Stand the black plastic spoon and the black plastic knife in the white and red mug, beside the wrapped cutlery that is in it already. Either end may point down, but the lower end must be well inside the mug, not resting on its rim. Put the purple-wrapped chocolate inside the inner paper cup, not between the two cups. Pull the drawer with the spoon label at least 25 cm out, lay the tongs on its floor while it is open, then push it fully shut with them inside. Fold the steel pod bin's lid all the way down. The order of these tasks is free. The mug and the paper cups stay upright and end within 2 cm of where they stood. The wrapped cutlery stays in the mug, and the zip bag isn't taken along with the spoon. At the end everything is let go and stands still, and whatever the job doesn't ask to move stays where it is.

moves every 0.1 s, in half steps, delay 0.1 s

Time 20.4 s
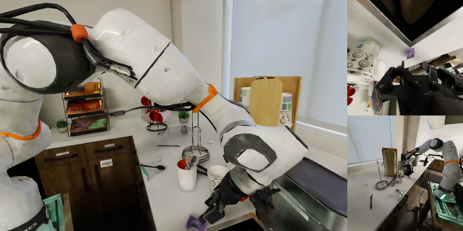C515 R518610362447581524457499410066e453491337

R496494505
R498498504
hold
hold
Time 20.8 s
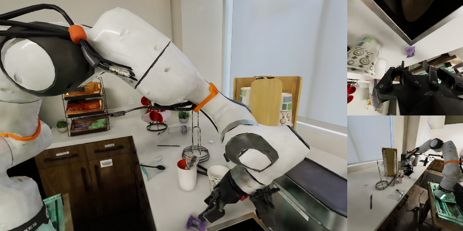C515 R518609363446580525458500409066e453491336

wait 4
R489526506
R477554513
R474562515
R475568514
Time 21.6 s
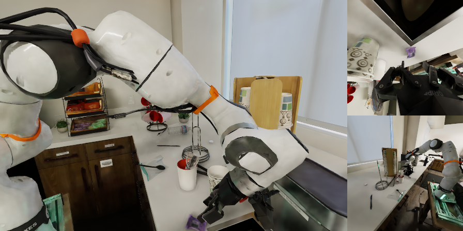C515 R516612363445579525458500409066e454492335

R480566513499498496500e508516481
R485558509e506516475
R488552507
R491542505
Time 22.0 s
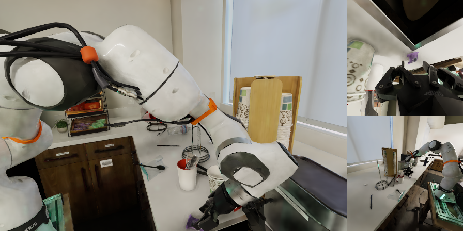C515 R514620365444579524459499409066e456496334

R493536501
R494526502499502496460e501506484
R495518504499500496460e497502487
R497512502499500496460
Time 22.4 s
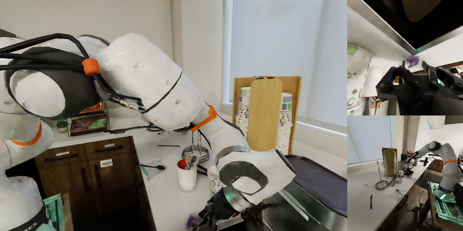C515 R513624365444579525459499409056e457498332

R497510502499502496460
R497508502499502496460
R497508502499500496461
R497508502499500496461
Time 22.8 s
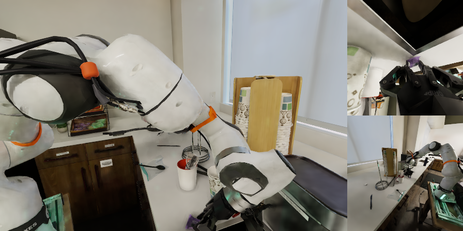C515 R513625365444579525459499409040e457498330

R496508501
R494508499
R494508499
R494508499
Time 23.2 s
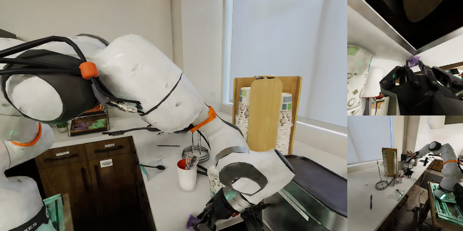C515 R514625365444579525459500409040e457498330

R494492499
R494476499
R494448499
R493420498
R491426495e467458493
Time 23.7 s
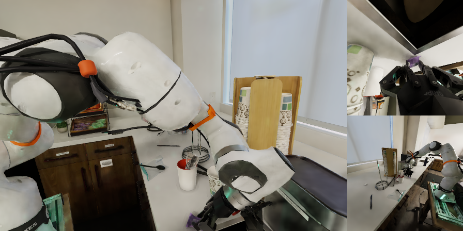C515 R514623366446580525459500409040e457497330

R485440494e474466492
R481462495
R478478492
R479486493
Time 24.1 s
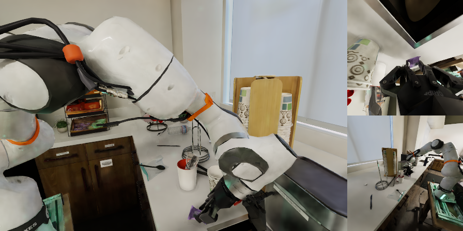C515 R515616366447581526458501409040e454494329

R484486495
R492488496
R498490497
R502494499
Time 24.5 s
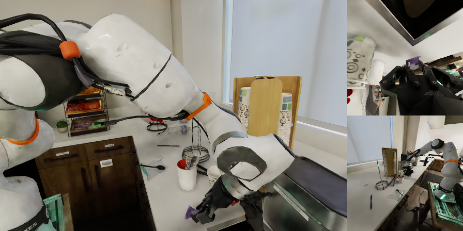C515 R513615366445580525459500409040e453493329

R502498499
hold
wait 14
R512478509497506492490
R521452514492510483490
